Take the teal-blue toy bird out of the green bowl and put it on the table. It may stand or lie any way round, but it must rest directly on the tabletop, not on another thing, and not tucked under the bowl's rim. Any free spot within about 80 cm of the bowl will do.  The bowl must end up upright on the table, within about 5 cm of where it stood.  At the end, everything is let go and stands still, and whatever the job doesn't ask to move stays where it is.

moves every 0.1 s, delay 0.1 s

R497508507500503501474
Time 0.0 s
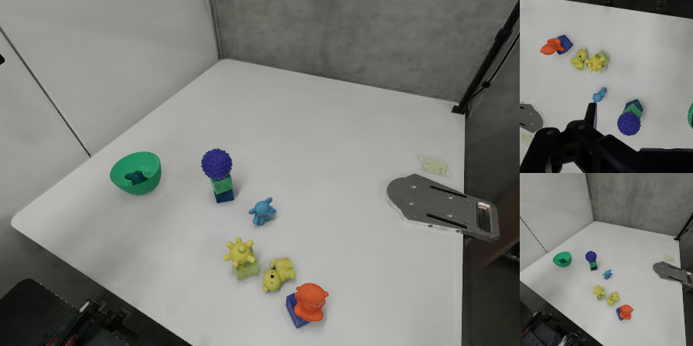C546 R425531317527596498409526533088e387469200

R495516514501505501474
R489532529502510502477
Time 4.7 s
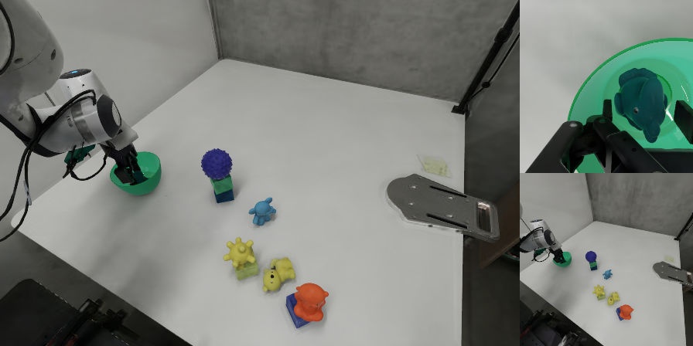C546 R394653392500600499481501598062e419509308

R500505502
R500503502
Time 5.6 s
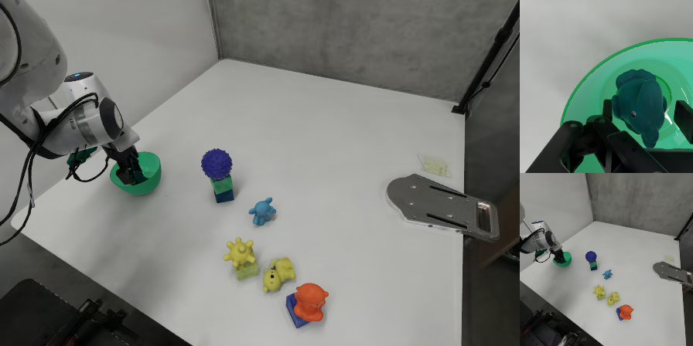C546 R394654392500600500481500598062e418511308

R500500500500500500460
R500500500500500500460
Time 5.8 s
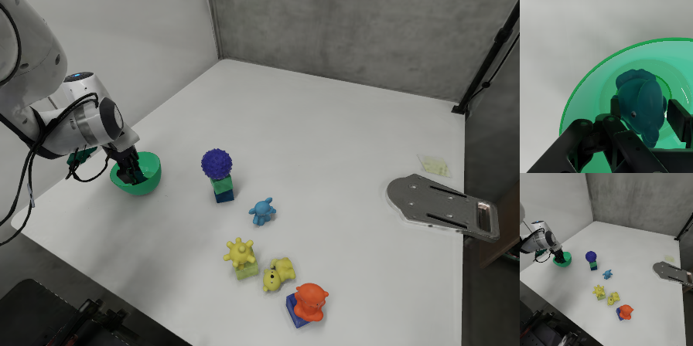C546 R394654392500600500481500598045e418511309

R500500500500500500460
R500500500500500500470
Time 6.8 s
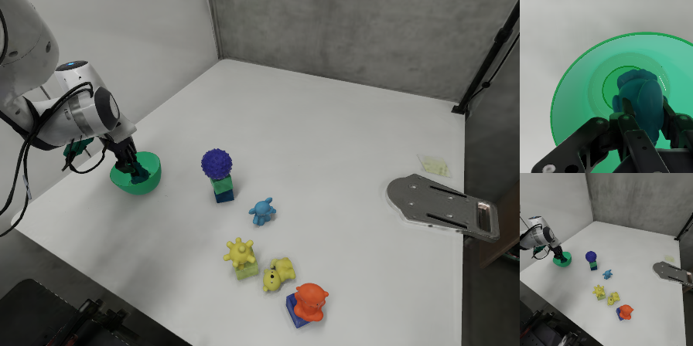C546 R393645396501600503481497598028e418506306

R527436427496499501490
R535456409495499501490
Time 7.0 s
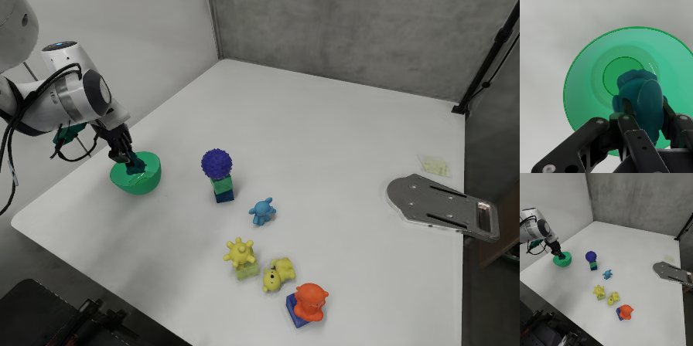C546 R395635394500600504482496598025e419498301

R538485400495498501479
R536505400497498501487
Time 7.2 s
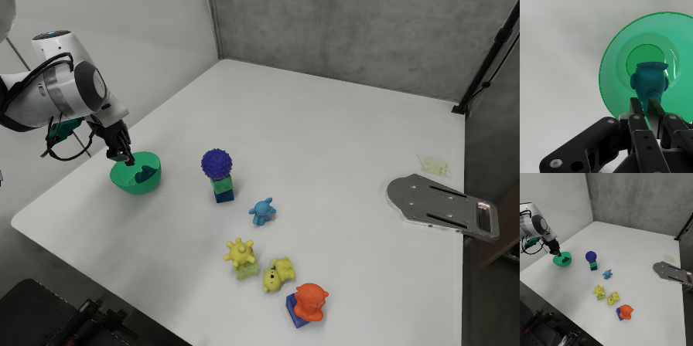C546 R401629384501600502483498598009e421489295

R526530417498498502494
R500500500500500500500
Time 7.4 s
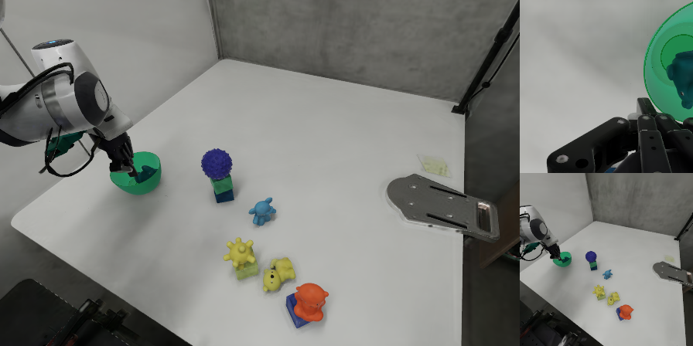C546 R407631372501600501483500599000e423485291

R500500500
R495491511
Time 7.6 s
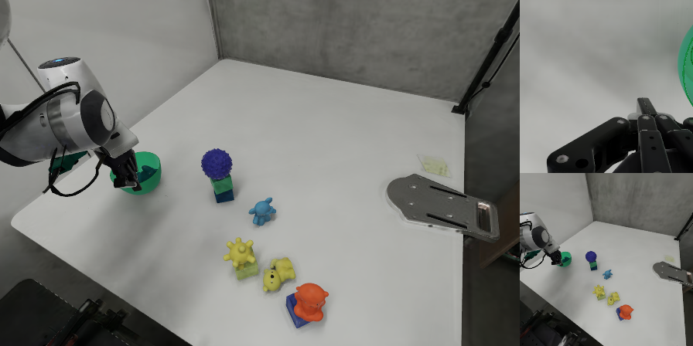C546 R409634368500600501483499599000e424484290

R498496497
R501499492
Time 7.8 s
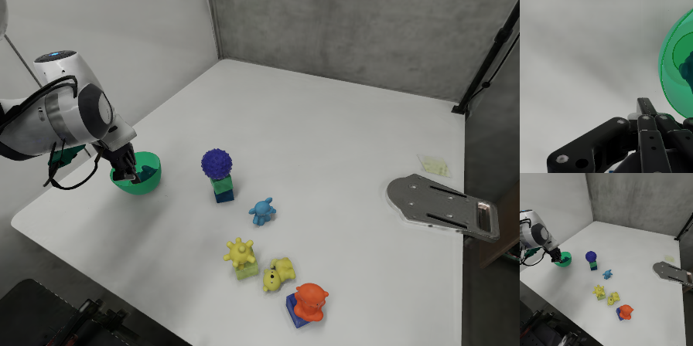C546 R408633371501600503482497598000e423485291

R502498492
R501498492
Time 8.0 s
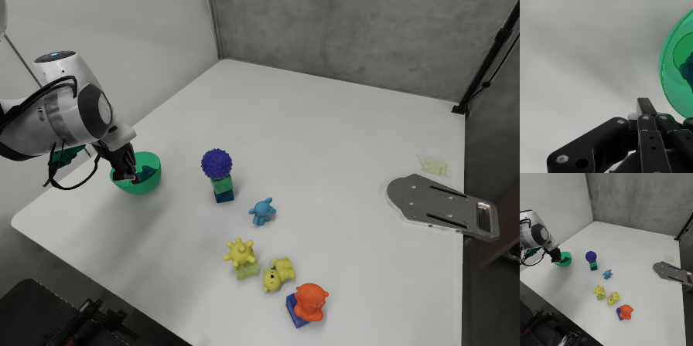C546 R408633371501600503482498598000e423485291

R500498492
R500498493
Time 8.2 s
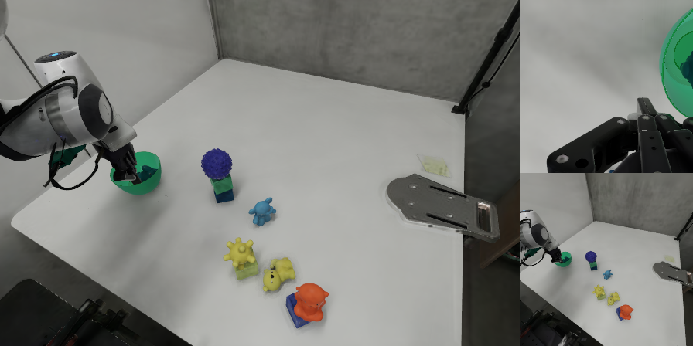C546 R408633371501600502482498598000e423485291

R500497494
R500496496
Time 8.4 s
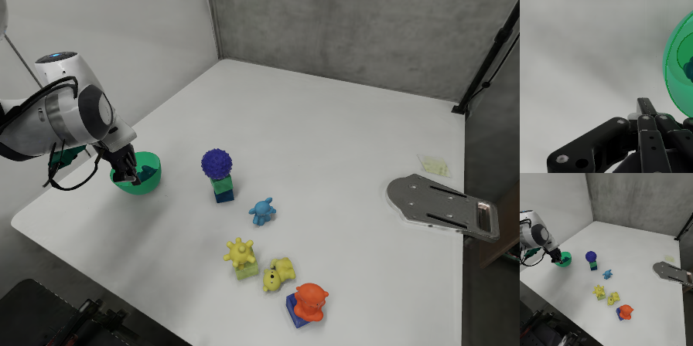C546 R408634370501600501483499599000e423485291

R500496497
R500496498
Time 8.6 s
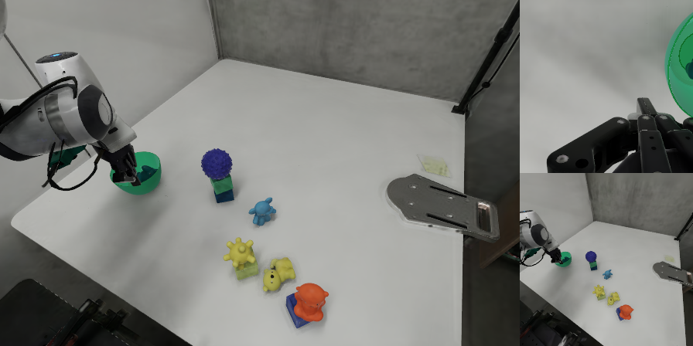C546 R408634370501600501484499599000e423484290

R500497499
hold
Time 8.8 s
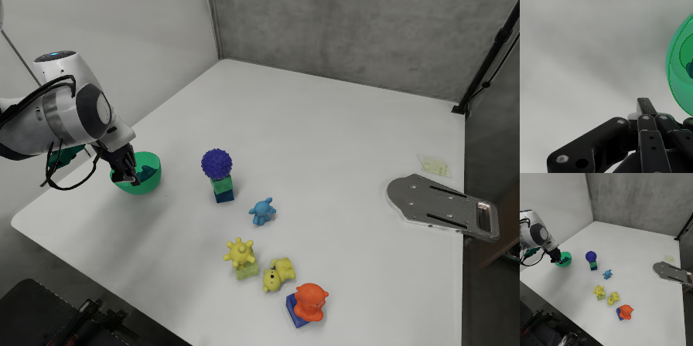C546 R408633369501600501483499599000e423484290

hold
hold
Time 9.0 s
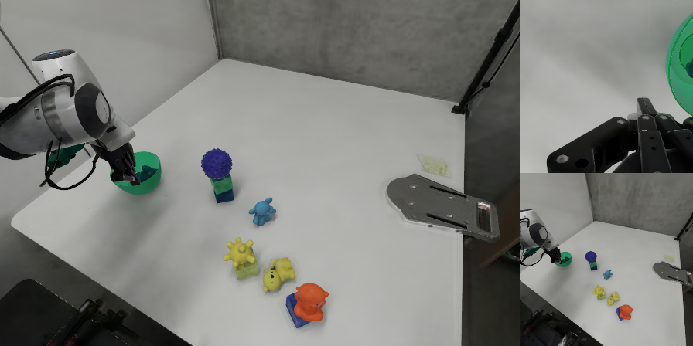C546 R408632369501600501483499599000e423483290

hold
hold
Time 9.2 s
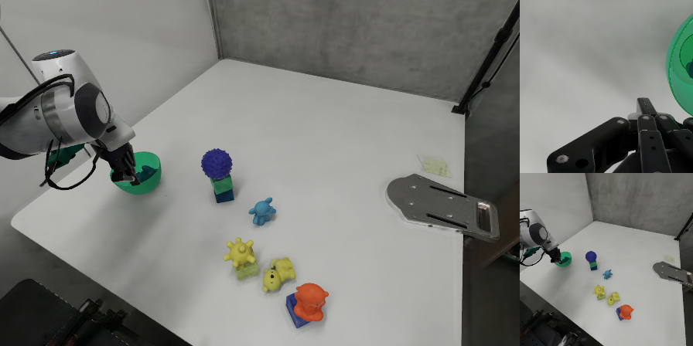C546 R408632369501600501483499598000e422483290

R494502509500502497540
R490503518500504494540
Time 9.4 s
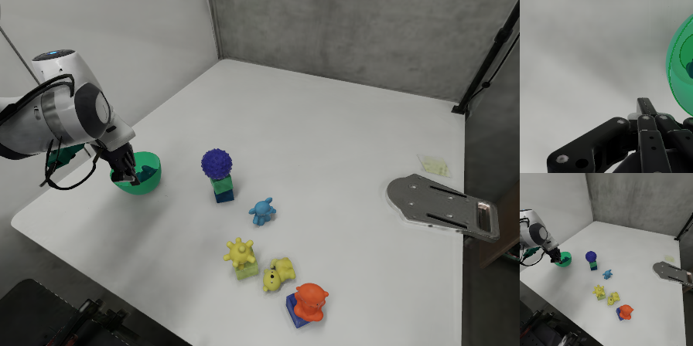C546 R408632369501600501482500598002e422483290

R481504535501509486540
R474506552503512480540
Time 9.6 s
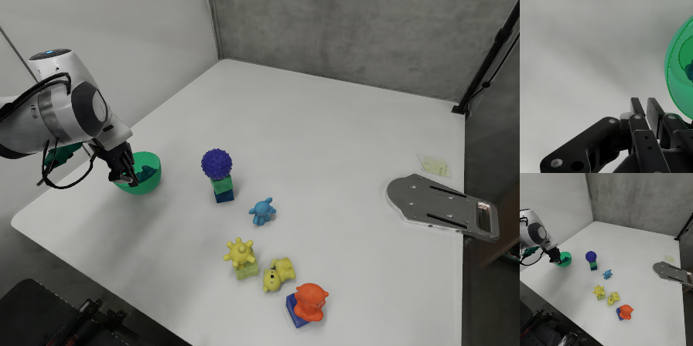C546 R406632370503600500484500599017e420484290

R472511559504512477540
R473516560504512477540
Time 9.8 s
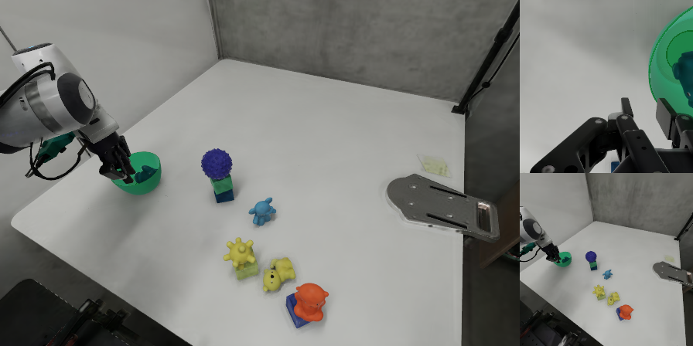C546 R402631375512599500489501599035e413485293

R483521552504510481530
R493523546504509484522
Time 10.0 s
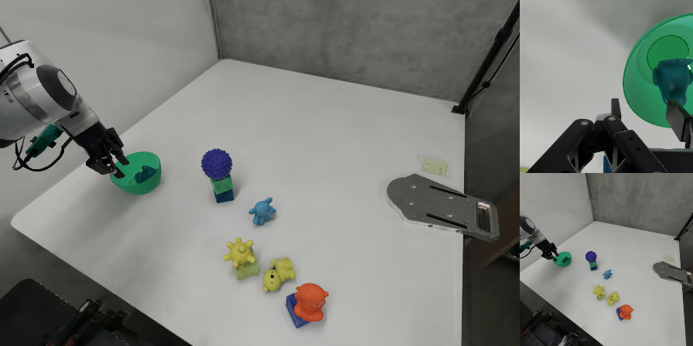C546 R396631381522597500494501600053e405489296

R501523537503506489512
R505521530503504492500
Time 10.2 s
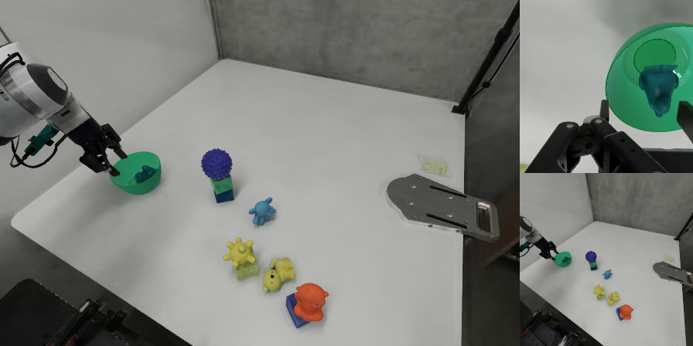C546 R393632386528596500498500600069e401493299

R506517523503502494500
R507513518503502496500
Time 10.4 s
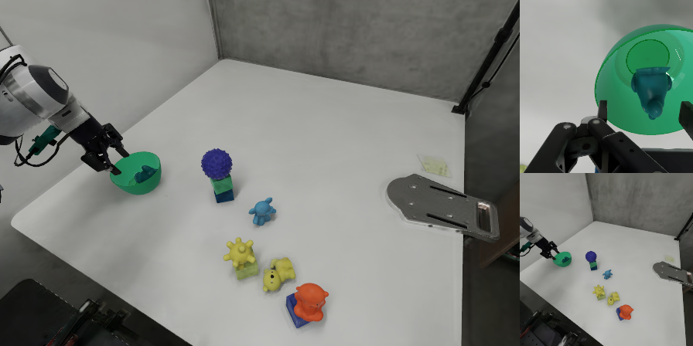C546 R393634388531595500499500600070e399496301

R506511514503501496500
R506509512502501496500
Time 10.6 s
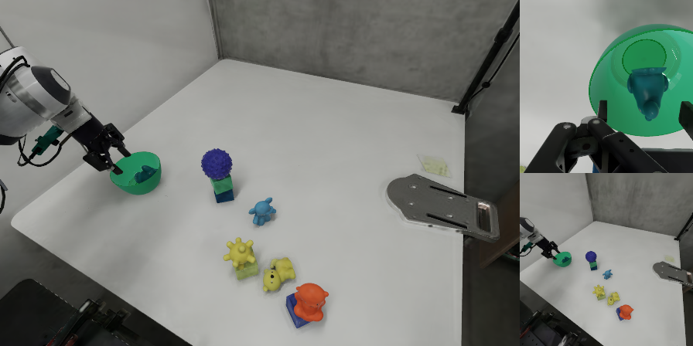C546 R393635390531595500500500600070e399497302

R505509510502501496500
R505509510502501497500
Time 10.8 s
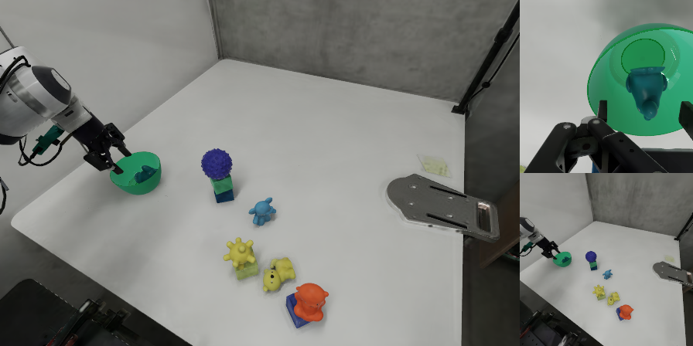C546 R393635390532595500500500600070e399497302

R504509509502501497500
R503507506
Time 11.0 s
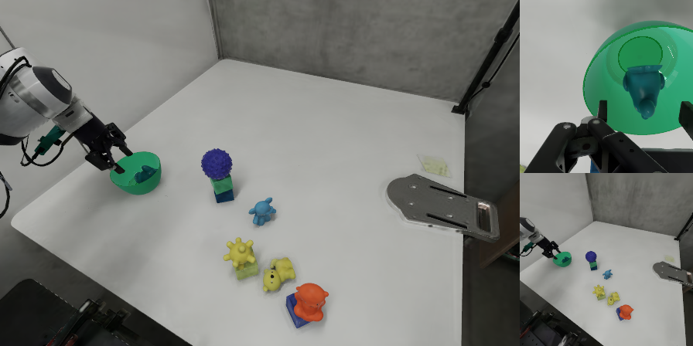C546 R394636391533594501500499600070e399499302

R501504504
hold
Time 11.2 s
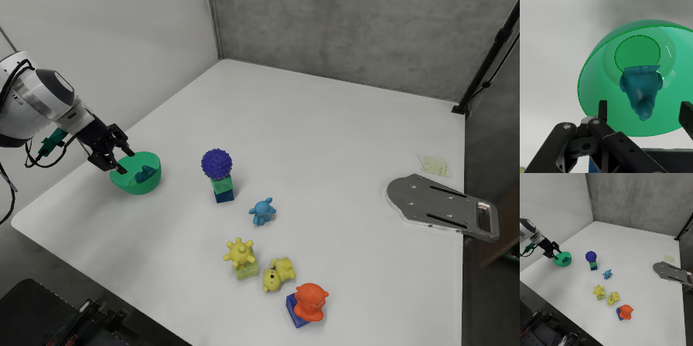C546 R394637392534594502501498600070e398500303

R499498500
R500497499
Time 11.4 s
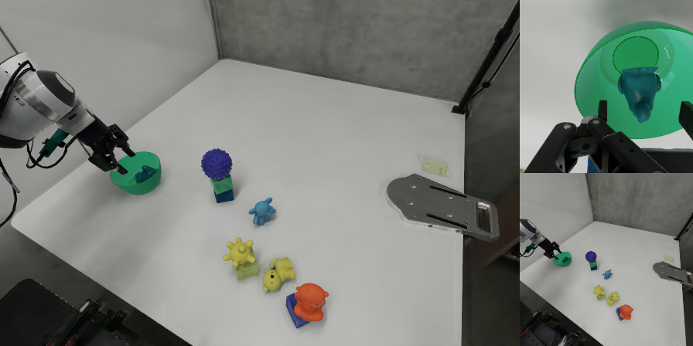C546 R394638393534594502501498600070e398501304

R501497498
R501498498
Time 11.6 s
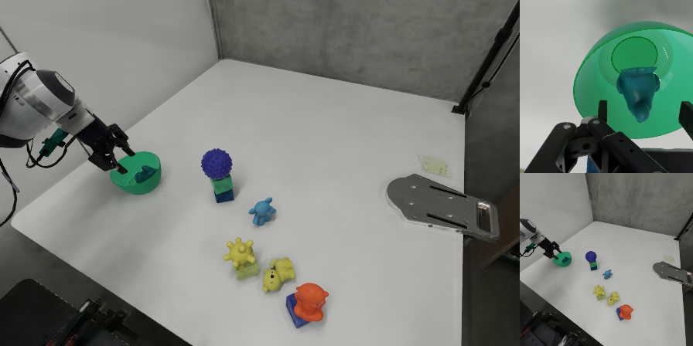C546 R394637393535594502501498600070e398501304

R501498498
R500498498
R500498498
R500498498
R500498498
R500498498
R500498498
R500498498
R500499497
R500500497
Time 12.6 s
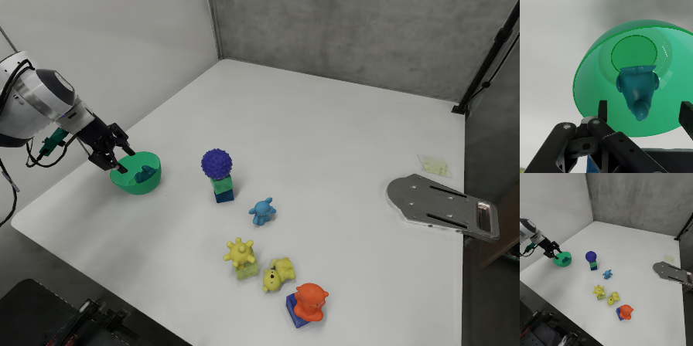C546 R394637393535594502501498600070e398501304

R500500497
hold
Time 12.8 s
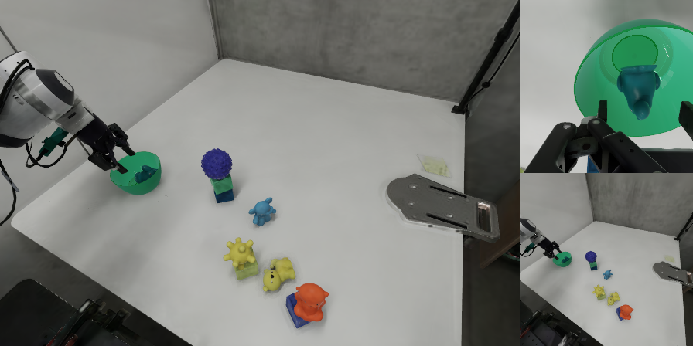C546 R394637393535594502501498600070e398500303

hold
hold
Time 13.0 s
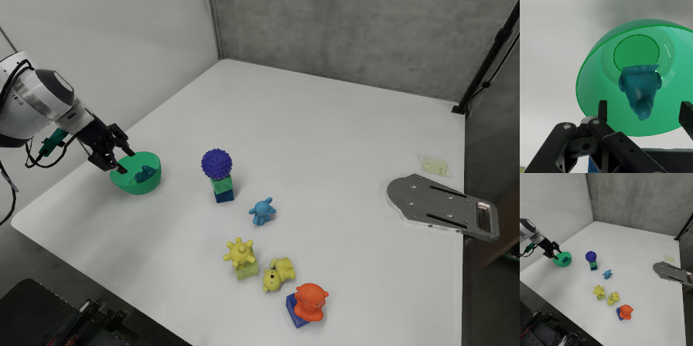C546 R394637392535594502501498600070e398500303

hold
hold
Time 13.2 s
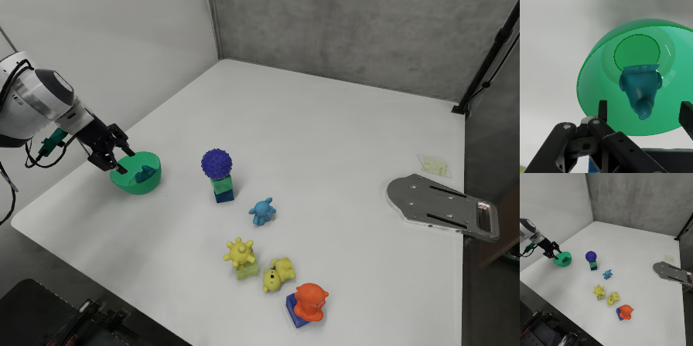C546 R394637392535594502501498600070e398500303

R501509502
R503516504
R506526505
R508536507
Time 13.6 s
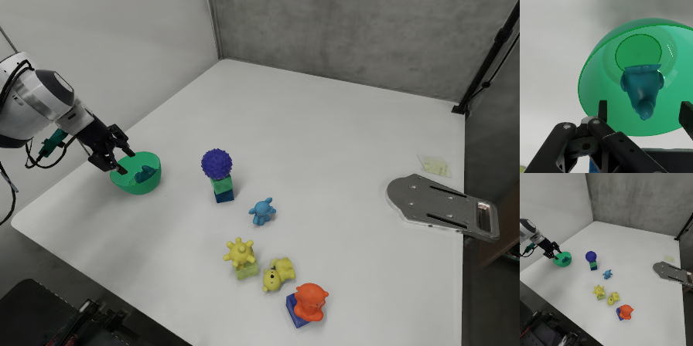C546 R395638392535594501501498600070e398500303

R508538509
R507536512
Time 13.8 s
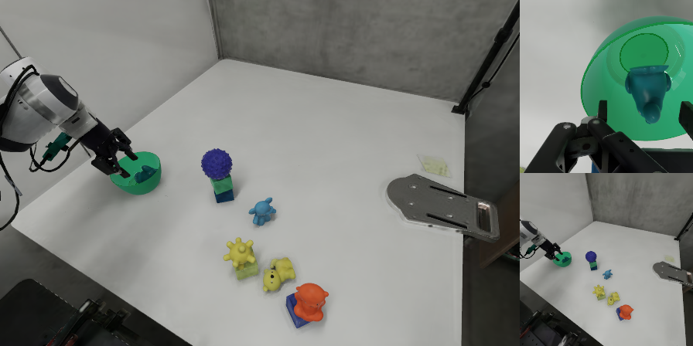C546 R396641391535594500501499600070e398502304

R505529514
R503523515
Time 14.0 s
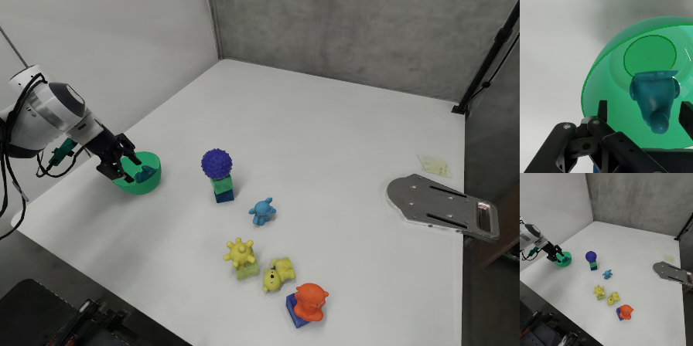C546 R398645390535594499501500600070e398504306

R501517515503499501500
R500513514503499501500
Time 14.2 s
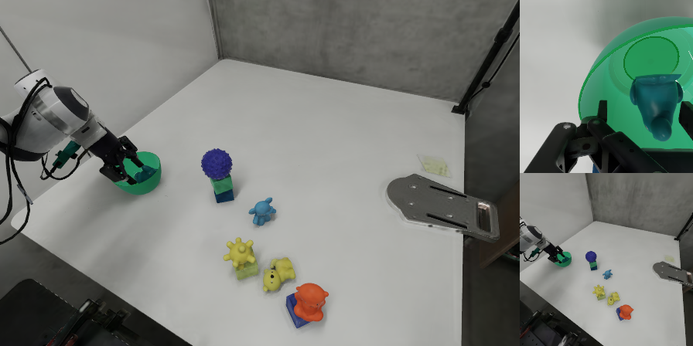C546 R398647390535594500501500600070e398506306

R500510513
R500509513
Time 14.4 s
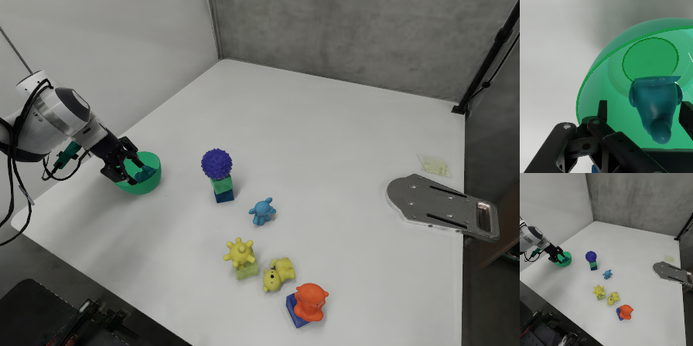C546 R398648391535594500501500600070e398506306

R500509513
R500509512
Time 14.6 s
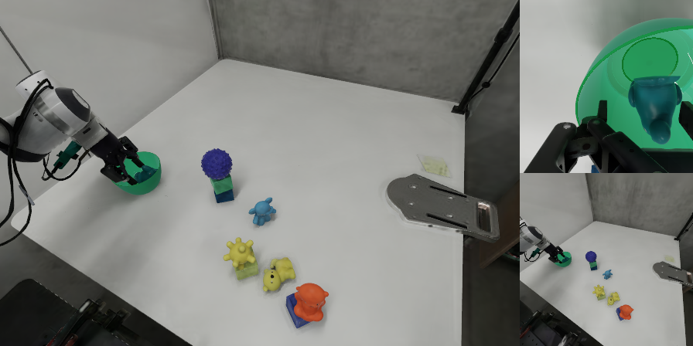C546 R398648391535594500501499600070e398506307

R500509510
R500508507
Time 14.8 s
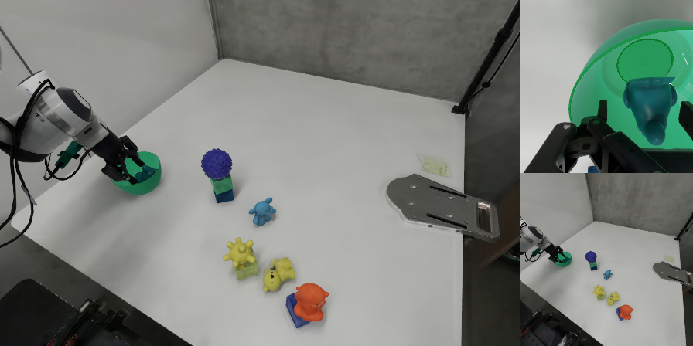C546 R398648392534594501500498600070e398507307

R500505504
R500502502
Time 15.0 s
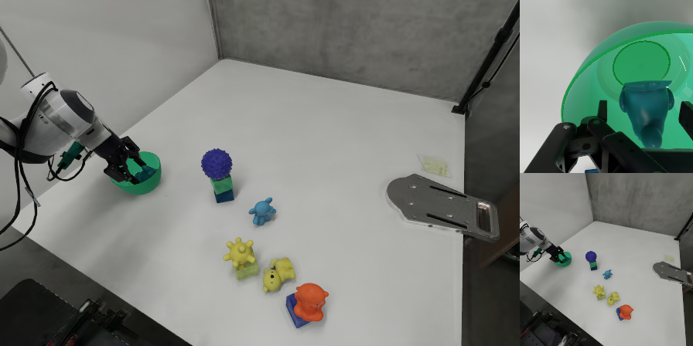C546 R398650393534594502500498600070e399509308

hold
R500498500
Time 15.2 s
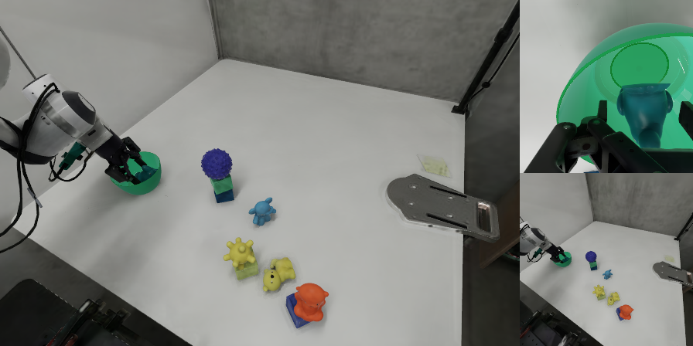C546 R398651394534594502500498600070e399510308

R500497499
R500498498
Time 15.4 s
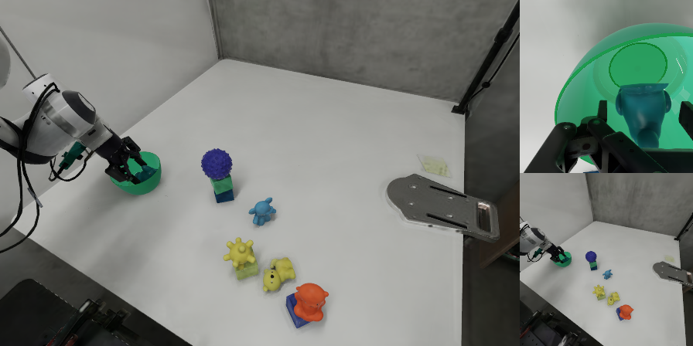C546 R398650394534594502500497600070e399510308

R500498498
R500498498
R500498498
R500498498
R500498498
R500498498
R500498498
R500498498
R500498498
R500498498
R500498498
R500499497
R500499497
R500500498
hold
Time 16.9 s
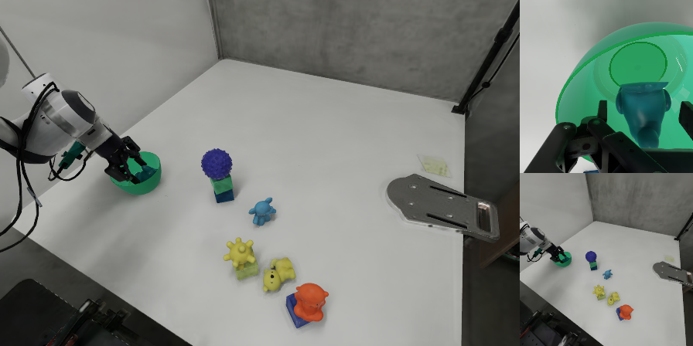C546 R398650394534594502500497600070e399509308

hold
hold
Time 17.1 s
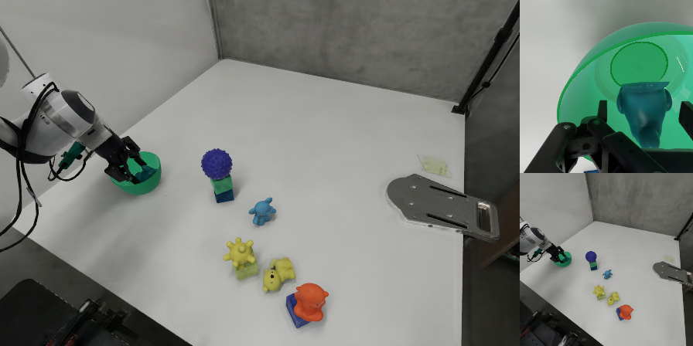C546 R398650394534594502500497600070e399509308

R502506500
R505512501
R506515501
R507518503
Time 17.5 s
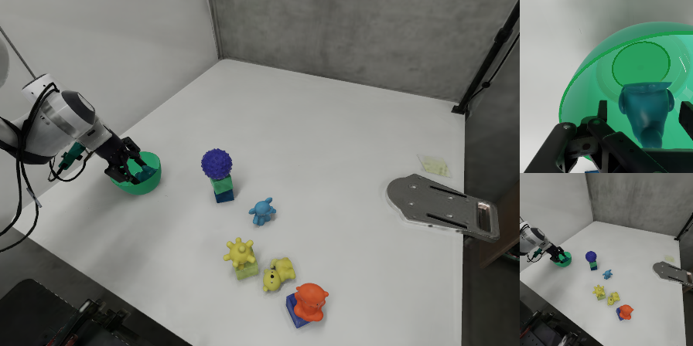C546 R399651393534594502501498600070e399509308

R506518504
R504518506
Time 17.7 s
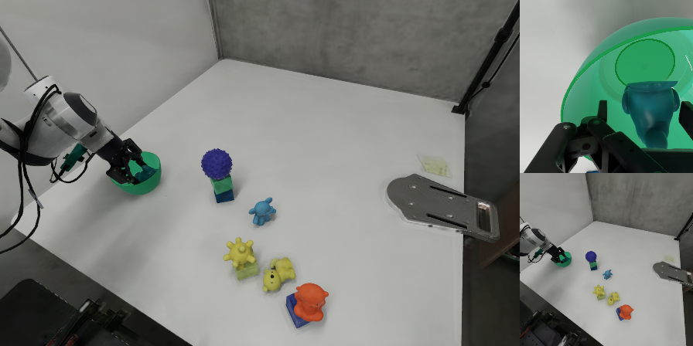C546 R400652392535594501501499600070e399510308

R502515508
R501512509
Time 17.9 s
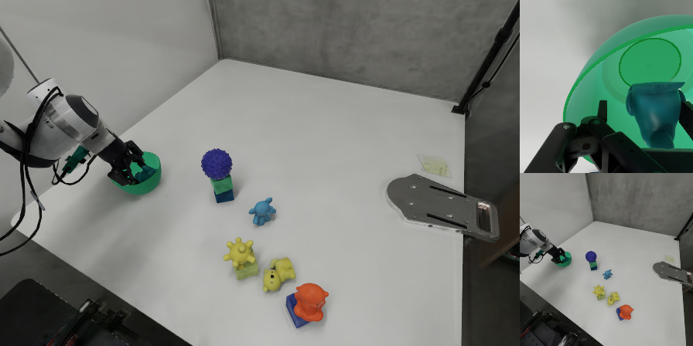C546 R400653392535594500501499600070e399510308

R500511510
R500511510
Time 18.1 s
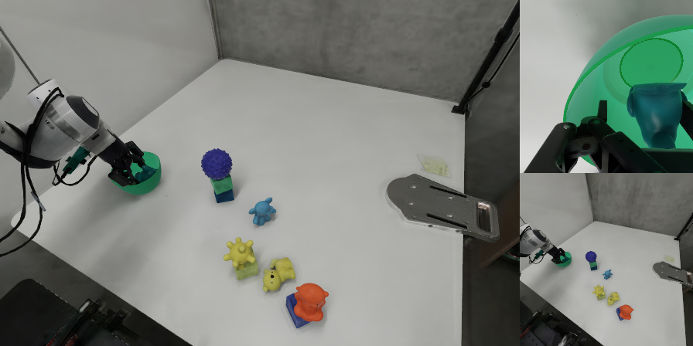C546 R400653392535594500501499600070e399510308

R500510510
R500510510
R500510509
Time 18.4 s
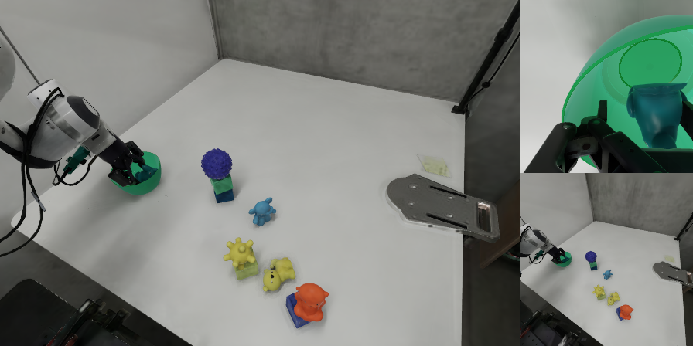C546 R400653392535594501501499600070e399511309

R500509507
R500507504
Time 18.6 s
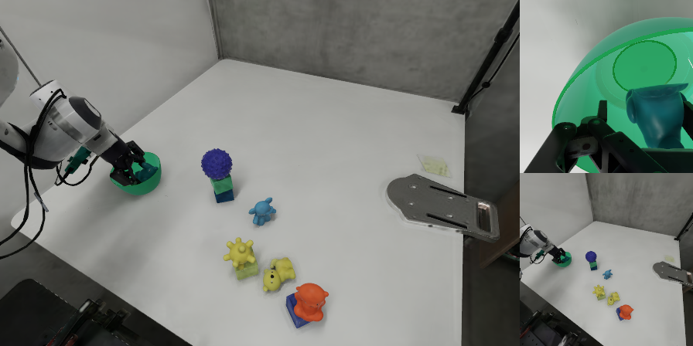C546 R400655394534594502500498600070e399512309

R500503501
hold
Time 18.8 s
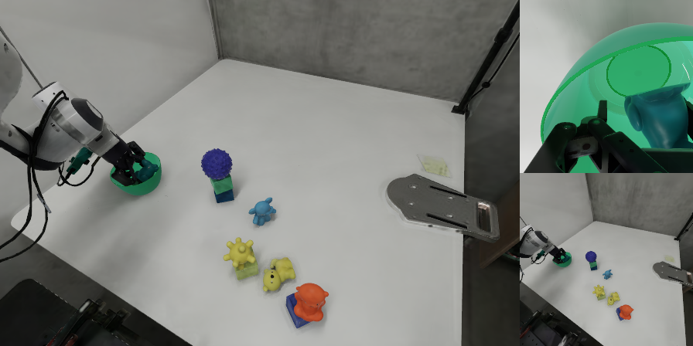C546 R400656395534594503500497600070e399513309

R501499498
R501499497
